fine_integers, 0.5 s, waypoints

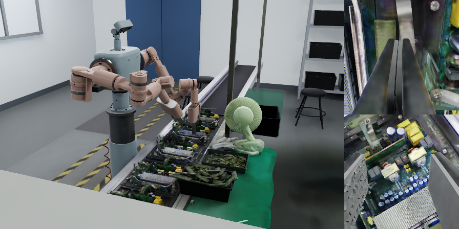R 374 6 203, 21 54 -81, 87 -49 -10, 39. L 413 197 64, 1 -1 -100, 1 -100 1, 0. Camera 946 -1677 893, -32 88 -34, 94 34 0
37447,569,20251,-23245,-13098,-6642,3893,41263,19662,6428,31353,176,141,0

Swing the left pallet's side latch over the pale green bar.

37477,598,20307,-23312,-13012,-6691,4006,42897,17785,5424,31369,25,111,0
